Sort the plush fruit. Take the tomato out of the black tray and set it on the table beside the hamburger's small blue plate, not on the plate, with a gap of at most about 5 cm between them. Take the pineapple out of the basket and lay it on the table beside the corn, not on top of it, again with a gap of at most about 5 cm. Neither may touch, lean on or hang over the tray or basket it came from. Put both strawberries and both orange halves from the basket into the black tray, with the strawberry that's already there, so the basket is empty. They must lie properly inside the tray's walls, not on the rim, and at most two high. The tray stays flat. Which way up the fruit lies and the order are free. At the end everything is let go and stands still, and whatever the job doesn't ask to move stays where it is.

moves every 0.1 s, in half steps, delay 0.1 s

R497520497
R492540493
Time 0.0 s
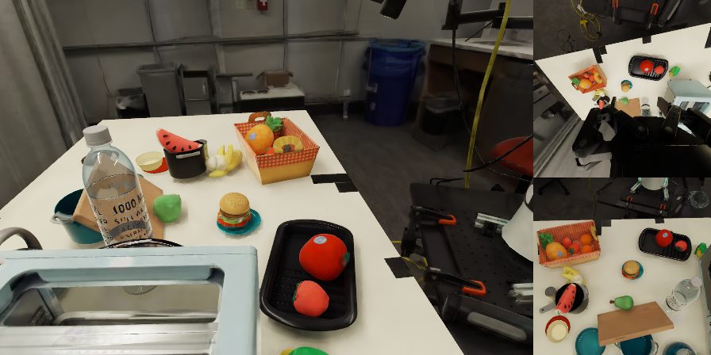C530 R539507366473594519492518402088e677454354

R483584482499498497500
R474622474497498497500
R469656466492494488500
R466674460489490480500
R465682460483488474500
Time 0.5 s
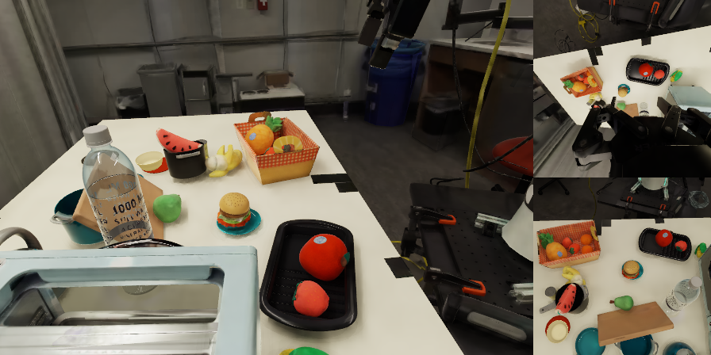C530 R537524363476596518495517402088e671451354

R461682458481484468500
R459684457479482466500
R456684458479482466500
R455674462482484471500
R452664463484486476500
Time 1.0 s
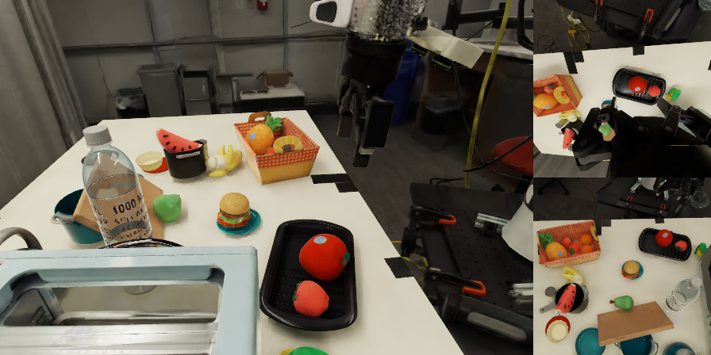C530 R533558357495600508506508401088e646443358

R455638468488492487500
R459618473490494492500
R469584481494496498500
R475558488
R480528492
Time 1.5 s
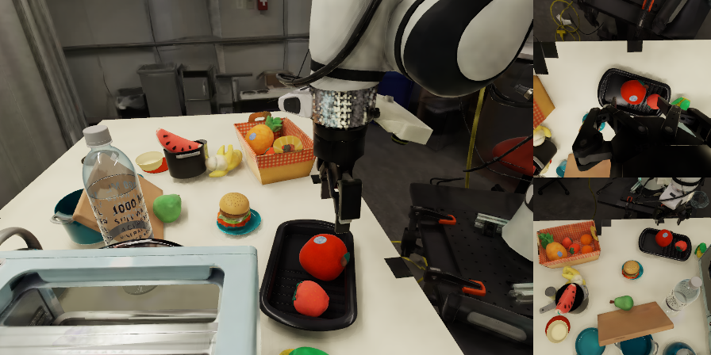C530 R529583352504600502510502401088e619443360

R484510496
R486498498
R487494499
R489494500
R489496500
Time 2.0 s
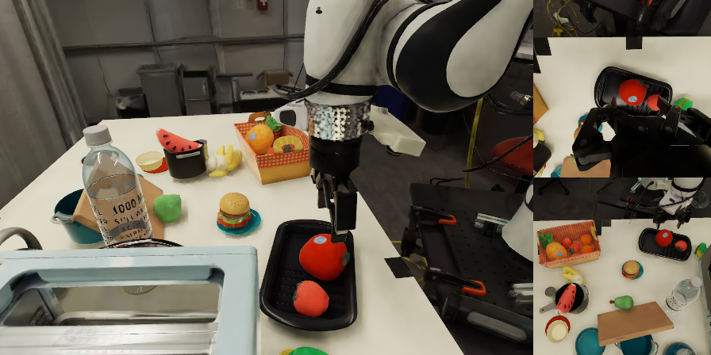C530 R528586352504600501510501401088e615444361

R493496501
R495498502
hold
hold
hold
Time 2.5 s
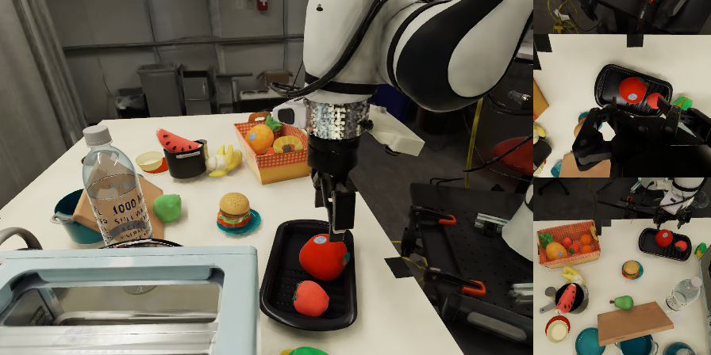C530 R526585352502600502512502401088e615444361

hold
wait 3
R500518500
R500536500500498500500
R500558500
R504574502501496498500
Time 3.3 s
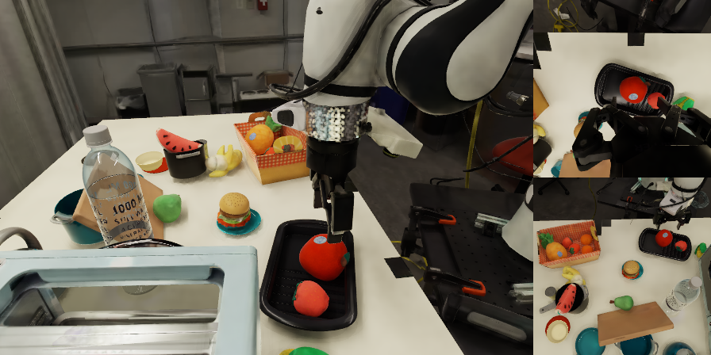C530 R526587352502600502512502401088e613445361

R506578502
R506576502
R506568500
R504558500
R503548499
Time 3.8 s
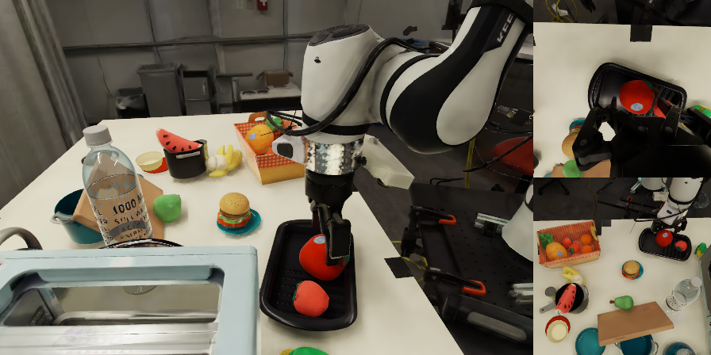C530 R526598352502600503514502401088e603448362

R502540501
R500530500
R498524499
R498514499
R498508499
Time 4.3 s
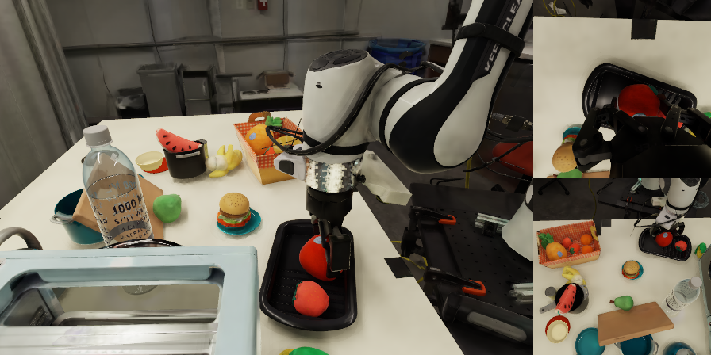C530 R527606352503600503514502401088e597451362

R498504499500502500460
R497500501500502500460
R497500501500500500460
R497498501500500500460
R497486501500500500460
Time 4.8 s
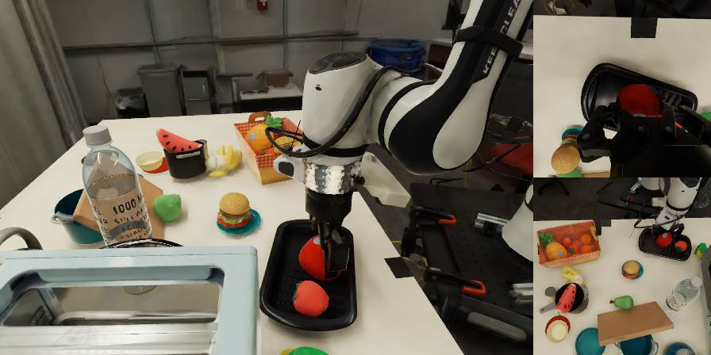C530 R527606352503600502514502401071e597451362

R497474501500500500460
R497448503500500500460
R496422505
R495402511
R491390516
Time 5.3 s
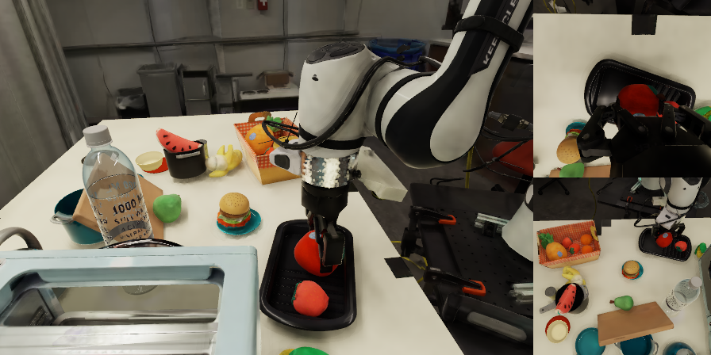C530 R524602353501600503513503401071e599450362

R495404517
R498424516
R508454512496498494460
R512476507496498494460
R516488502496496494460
